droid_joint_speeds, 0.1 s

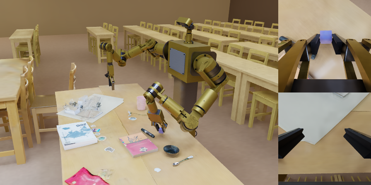R joints -48 40 85 -99 58 136 29, 416 -477 100, -4 -2 -100, -1 -100 2, 91. L joints 43 63 -62 -92 -85 116 69, 279 287 48, -41 -40 -82, -72 70 2, 29. Camera 936 1678 867, -32 -88 -34, -94 34 0

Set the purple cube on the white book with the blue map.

[0.00, 0.00, 0.00, 0.00, 0.00, 0.00, 0.00, 0.00, -0.38, -0.05, -0.20, 0.14, -0.06, -0.05, -0.71, 0.83]
